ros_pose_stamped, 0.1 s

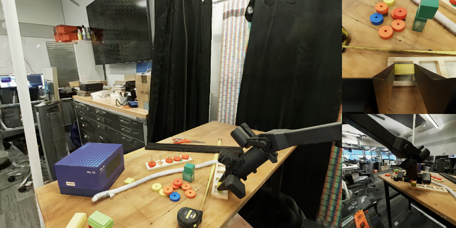R 428 -26 31, 57 29 -77, 46 -89 0, 29. Camera 142 470 439, 70 -66 -25, -69 -72 -4
pose: {position: {x: 0.4284, y: -0.0263, z: 0.0311}, orientation: {x: -0.913, y: -0.223, z: -0.332, w: 0.079}}
gripper: {position: 0.0287}

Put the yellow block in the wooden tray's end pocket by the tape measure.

pose: {position: {x: 0.4279, y: -0.0258, z: 0.0292}, orientation: {x: -0.913, y: -0.224, z: -0.331, w: 0.080}}
gripper: {position: 0.0235}
